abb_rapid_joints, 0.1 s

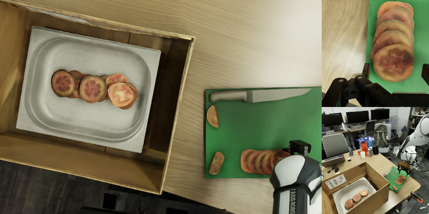R joints -18 28 -12 -130 27 143 24, 417 -215 63, -7 27 -96, 98 21 -2, 76. Camera 670 83 1256, -13 4 -99, 15 -99 -6
MoveAbsJ [-18.2,27.5,-11.9,-130.0,27.0,143.2,24.1], vmax, fine, tool0;
g_MoveTo 76.4;

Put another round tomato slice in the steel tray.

MoveAbsJ [-18.1,27.4,-12.0,-130.3,26.8,143.2,24.2], vmax, fine, tool0;
g_MoveTo 77.2;
